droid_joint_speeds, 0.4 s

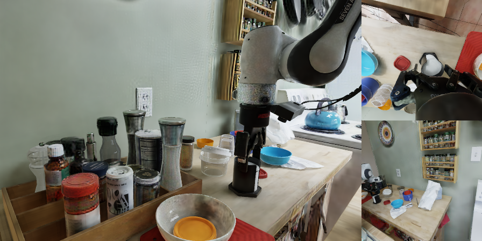R joints 7 1 33 -151 -3 153 32, 326 275 70, 0 0 -100, -17 99 0, 88. Camera 42 780 292, 73 -66 -19, -66 -75 3

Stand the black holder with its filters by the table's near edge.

[-0.01, 0.00, 0.01, 0.00, 0.00, 0.00, 0.00, 0.00]
